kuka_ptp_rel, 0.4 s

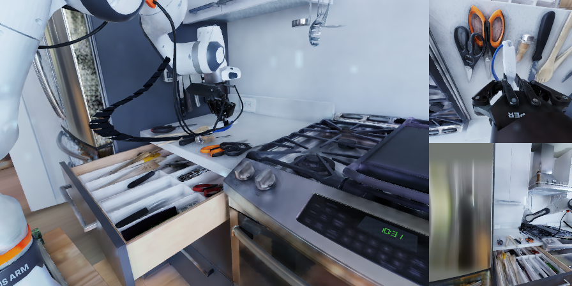R joints -28 32 43 -97 -26 134 26, 710 122 82, 20 7 -98, 3 100 8, 27. Camera 50 -499 318, 66 67 -34, 70 -71 -6

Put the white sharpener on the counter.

PTP_REL {A1 5.27, A2 8.66, A3 -2.53, A4 13.66, A5 -2.60, A6 -4.15, A7 -1.40}
GRIP(0.0)
